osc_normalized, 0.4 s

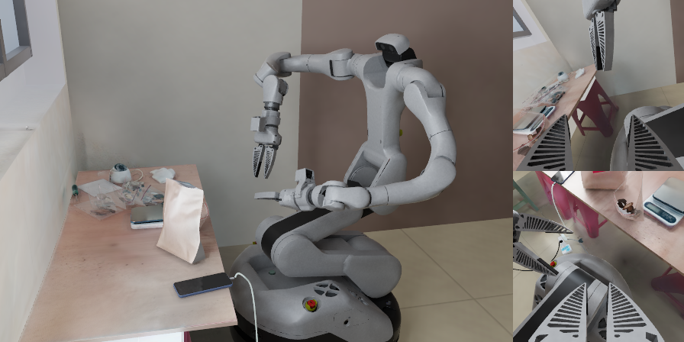R 193 -94 137, 29 29 -91, 55 -83 -9, 34. L 216 37 89, 24 -90 -36, -90 -7 -42, 103. Base. Camera 929 1629 834, -36 -87 -34, -92 38 0

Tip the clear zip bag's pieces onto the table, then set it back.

[0.000, 0.000, 0.000, 0.000, 0.000, 0.000, 0.41, 0.000, 0.000, 0.000, 0.000, 0.000, 0.000, -0.75, 0.119, 0.014, -0.004]
